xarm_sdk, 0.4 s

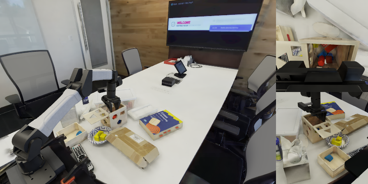R 474 101 126, -11 8 -99, 98 -14 -12, 42. Camera -10 -493 640, 70 56 -45, 62 -79 -2
arm.set_servo_cartesian([473.8, 100.9, 125.8, -172.8, -3.7, 81.6])
arm.set_gripper_position(479)

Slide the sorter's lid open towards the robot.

arm.set_servo_cartesian([469.6, 101.1, 108.6, -171.0, -3.1, 81.5])
arm.set_gripper_position(477)
